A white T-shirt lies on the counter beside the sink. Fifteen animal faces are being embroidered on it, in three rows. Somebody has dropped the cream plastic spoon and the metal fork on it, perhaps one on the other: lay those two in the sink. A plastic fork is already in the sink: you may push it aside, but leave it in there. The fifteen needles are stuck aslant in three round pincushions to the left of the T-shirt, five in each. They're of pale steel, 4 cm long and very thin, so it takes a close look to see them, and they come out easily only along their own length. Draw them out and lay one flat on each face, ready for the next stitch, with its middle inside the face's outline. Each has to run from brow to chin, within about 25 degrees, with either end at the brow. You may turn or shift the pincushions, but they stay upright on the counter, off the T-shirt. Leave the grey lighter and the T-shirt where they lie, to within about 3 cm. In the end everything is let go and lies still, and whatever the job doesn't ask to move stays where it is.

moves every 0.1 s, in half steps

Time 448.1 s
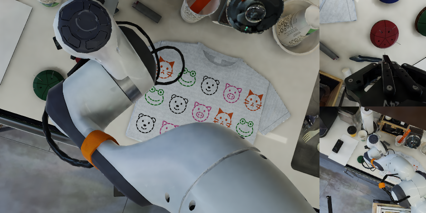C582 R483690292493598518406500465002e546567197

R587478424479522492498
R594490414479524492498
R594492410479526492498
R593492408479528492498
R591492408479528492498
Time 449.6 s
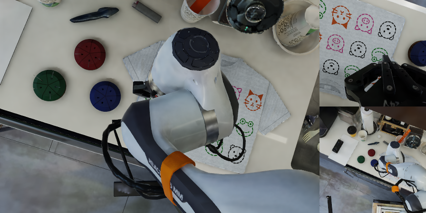C582 R526695257498599483400499507002e560552185

R582498413478524498498
R582498413480522500498
R580498413480522502498
R580498413480522502498
R574504418480520502498
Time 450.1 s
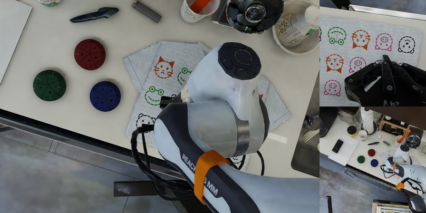C582 R541698244493596472403499523002e565550182

R565506426482516502498
R552508434486514503498
R543508444488510503498
R535504451490508501498
R524506462492506501498
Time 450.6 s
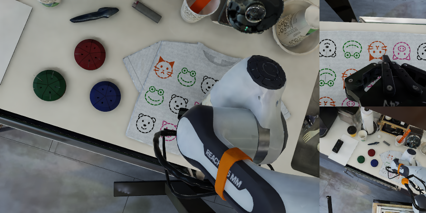C582 R549701237489594467405500530002e568549182

R515508471494504501498
R510510477
R510514481
R509518485
R509520487
